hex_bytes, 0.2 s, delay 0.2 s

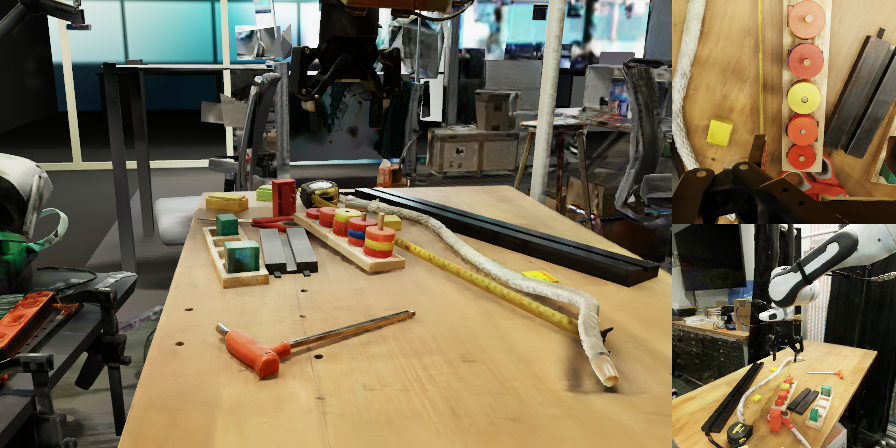R 14 105 823, 0 100 0, -88 0 -47, 78. Camera 265, 0 27 96, 100 0 0

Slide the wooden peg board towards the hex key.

8307DB96B7907CF7E82A7
